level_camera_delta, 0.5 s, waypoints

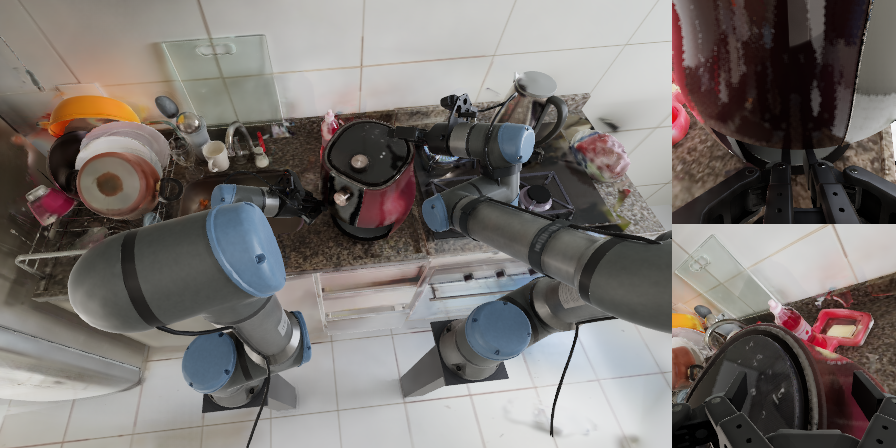R 153 654 658, -64 50 59, 75 57 33, 87. L -53 831 560, 74 59 33, 41 1 -91, 13. Camera 968, -2 86 51, 100 2 0

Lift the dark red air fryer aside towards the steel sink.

R497503499500501500500 L503500502500501500499
